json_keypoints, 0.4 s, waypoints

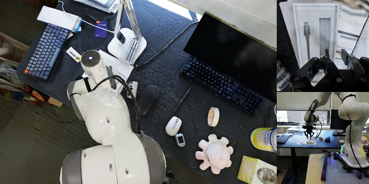R 497 361 38, -1 6 -100, 21 98 6, 34. Camera 324 84 1044, 19 8 -98, 38 -93 -1
{"arm": {"points": [498.4, 353.7, 158.0, 491.7, 334.6, 36.6, 503.0, 387.7, 39.8]}}

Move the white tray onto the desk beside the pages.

{"arm": {"points": [496.5, 353.2, 140.0, 490.6, 334.7, 18.5, 502.2, 387.7, 22.1]}}
